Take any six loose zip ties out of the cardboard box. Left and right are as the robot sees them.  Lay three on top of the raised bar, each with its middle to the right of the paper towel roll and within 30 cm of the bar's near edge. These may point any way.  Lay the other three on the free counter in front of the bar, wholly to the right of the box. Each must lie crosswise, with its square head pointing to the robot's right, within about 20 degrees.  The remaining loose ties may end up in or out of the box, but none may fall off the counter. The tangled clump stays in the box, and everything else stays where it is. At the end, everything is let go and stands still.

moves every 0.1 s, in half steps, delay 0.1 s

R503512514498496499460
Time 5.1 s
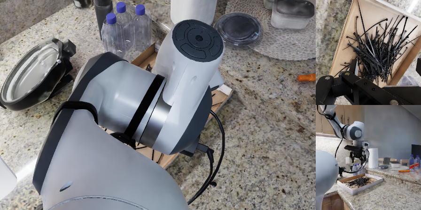C555 R498654351484595528407476528089e485555223

R506524528496492495460
R511540550493486493460
R514552571492482490460
R517558587490480489460
R519564596489478488463
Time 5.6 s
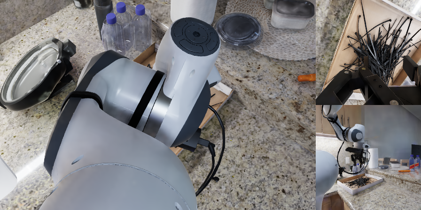C555 R499660355485596524405479524050e487555230

R520564598489476488473
R520564598489476488483
R520562598489476488493
R521562597489478488500
R519560596489478488500
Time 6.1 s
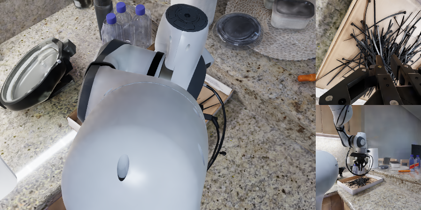C555 R502673370490598515401488512018e492559253

R519560593488476490500
R517560592488476490500
R516560589485476490500
R517562587483476489500
R517560580483478489500
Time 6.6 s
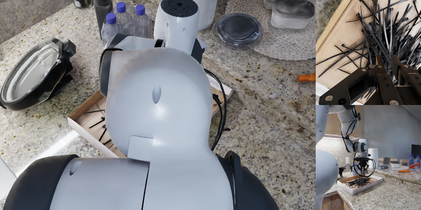C555 R505684384495600508400495500018e496567271

R515546565487482491500
R516542553490486493500
R516536541493488493500
R516532534493490493500
R513528528493492493500
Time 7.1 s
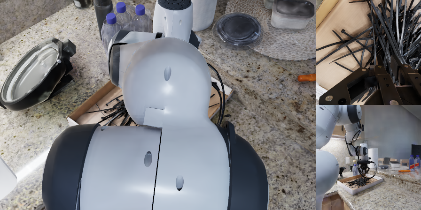C555 R506692392497600504400498493018e498575282

R511522524494492494500
R511518519494494494500
R511516516493494496500
R510516514493494496500
R511516512493494496500
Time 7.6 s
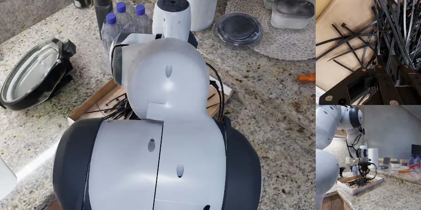C555 R507697395498600502400499491018e499579286

R511516512496494495500
R511510509496496495500
R509506508496496495500
R507500507496496495500
R508498505496496495500
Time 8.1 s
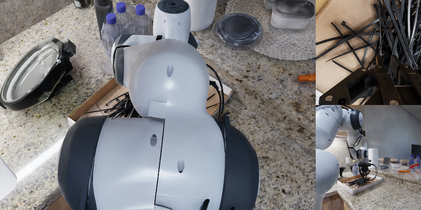C555 R507700396498600502401499490018e499582288

R508498505496496495500
R509498504496496495500
R508498503
R503500502
hold
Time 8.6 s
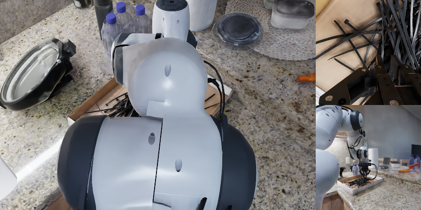C555 R508699397501600500401501488018e499582289

hold
hold
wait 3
R500508493
R501518487
R504528483
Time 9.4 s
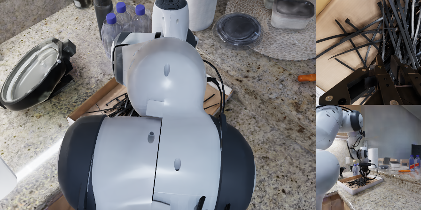C555 R508700397501600500401501488018e499583289

R502534482502498501500
R501536487
R500534493
R500528496
R501522498
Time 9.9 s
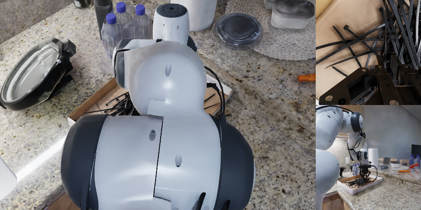C555 R508705395501600498401500487018e499584290

R501514498
R501508498
R500506500
R500504500
R500504500
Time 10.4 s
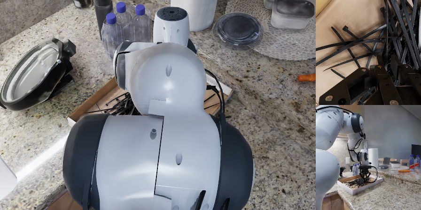C555 R508707395500600498401500487018e499585291

R499504497
R500502496503500499482
R500498493500500500482
R500498493500500500486
R500498493
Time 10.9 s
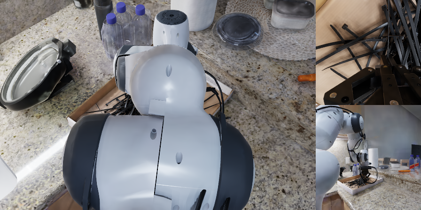C555 R508708395501600500401501487004e499585291

R499496494
R499496494
R499480497
R498464499
R500438500
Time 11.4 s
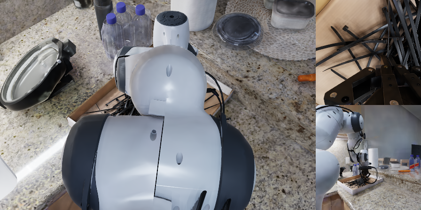C555 R508707395501600500401501487003e499584290

R498416499
R509402497496494502497
R518394498496486502497
R534400503496472502497
R544408509496462502497
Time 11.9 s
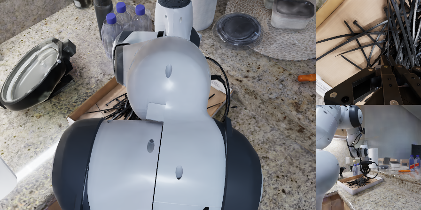C555 R512691395502600502402502481004e499578285

R552416515495456504497
R555422519493454503497
R546434520495458504497
R536444521495464504497
R520464517496478502497
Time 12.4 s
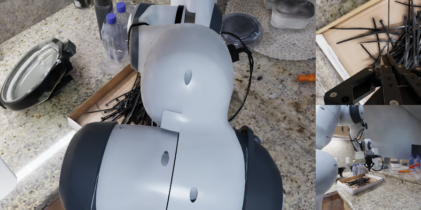C555 R522678396502600502409502458004e502576282

R505480515496488502497
R495490511496494502497
R493496510495496504497
R493496510496498502497
R499496513
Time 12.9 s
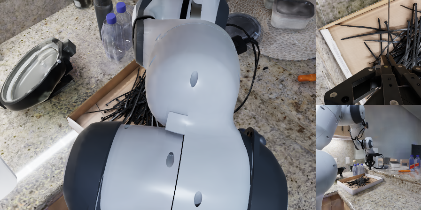C555 R523675396501600501413502451004e503576281

R500498514
R501502513
R501504510
R500504504
hold
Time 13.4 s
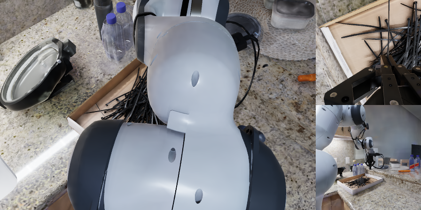C555 R523675398501600500413501451003e503577283

hold
R498496499
R498496499
R499498497
R499498497
R498498496
R498498496
R498498496
R498498496
R499498497
R499498497
R499498497
R499498497
R499498497
R516498501500496500497
R534496503501494498497
R560496510503490495497
R583494518504486493497
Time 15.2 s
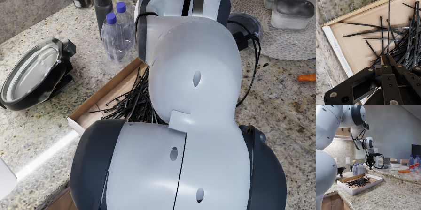C555 R525675398501600501413501450003e504578283

R596494524507484490497
R603498533507482490497
R604506538508482488497
R602512545508482488497
R603516547508482488497
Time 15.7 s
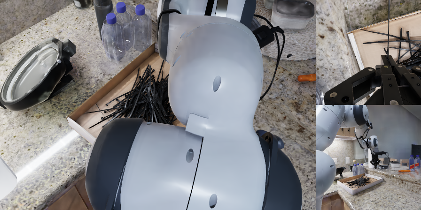C555 R542672399504600504419506442003e508579283

R603516550510482488497
R605516551510482488497
R607514552510482488497
R608514551510482488497
R607514552510482488497
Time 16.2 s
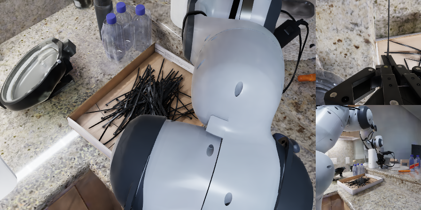C555 R557672402508599507425511435003e513583286

R581516545509486489497
R573520545509486489497
R567522543509486489497
R567522543510486488497
R554520538508488488497
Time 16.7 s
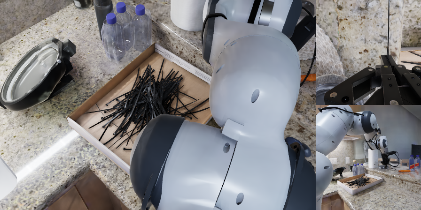C555 R569672406511599511431515430003e517588288

R546528532507492490497
R537532531505494492497
R534534529504496493497
R532534528504496493497
R530532527504496493497
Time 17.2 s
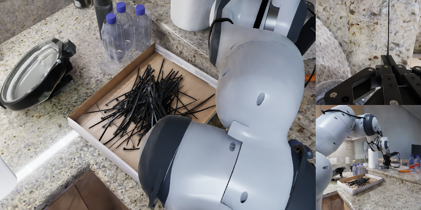C555 R574676407512598513433517428003e520592289

R527530525506496494497
R524530525506496494497
R521532523506498494497
R519526522504498493514
R517522521504498493514
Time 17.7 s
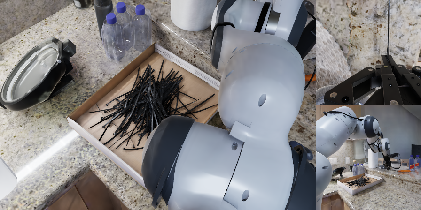C555 R575679408512598513434518427006e520593290

R517518521504498493512
R517514521504498493500
R517514521504498493500
R517514521504498493500
R515514517503498495500
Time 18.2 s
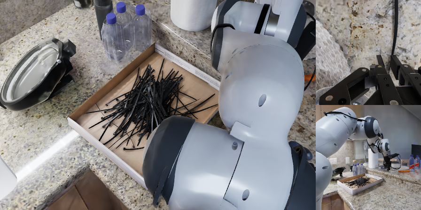C555 R576680409513598514434519427018e521594291

R510510514
R506504509
R502498504
R499496502
R498496499
